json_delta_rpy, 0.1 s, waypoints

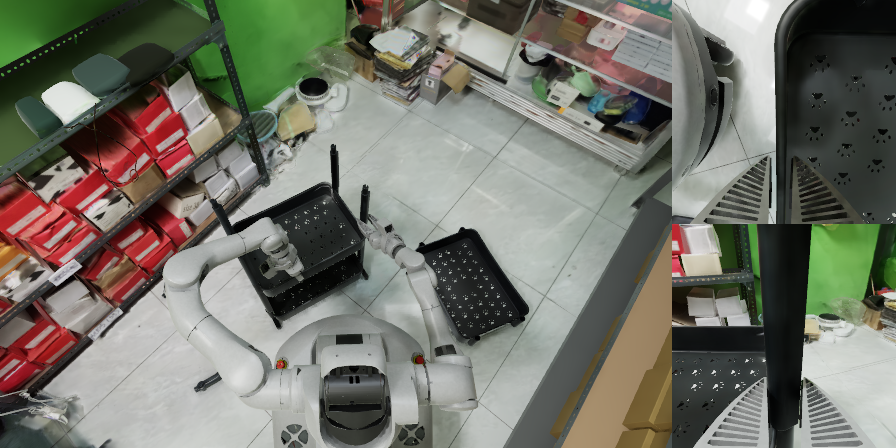R 679 -78 470, 81 45 -38, 48 -88 0, 35. L 474 179 411, 7 -15 -99, 88 48 -1, 20. Camera -138 21 1786, 52 1 -85, -3 -100 -3

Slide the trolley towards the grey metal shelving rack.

{"right": {"position": {"x": 10.0, "y": 62.6, "z": -0.5}, "rotation": {"roll": 0.3, "pitch": -0.1, "yaw": -0.3}, "grip": 0.27}, "left": {"position": {"x": 8.3, "y": 61.5, "z": -0.6}, "rotation": {"roll": 2.9, "pitch": 1.1, "yaw": 0.3}, "grip": 0.16}}
